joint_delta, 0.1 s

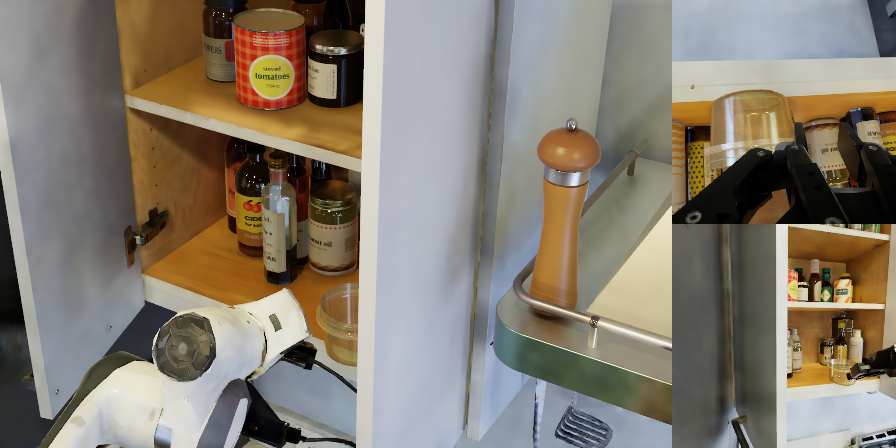R joints 0 -42 0 -137 6 153 1, 520 2 621, 83 3 -55, 3 99 11, 31. Camera -597 -506 1503, 81 32 -50, 36 -93 0

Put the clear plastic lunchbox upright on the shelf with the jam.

R510574484540492608455499
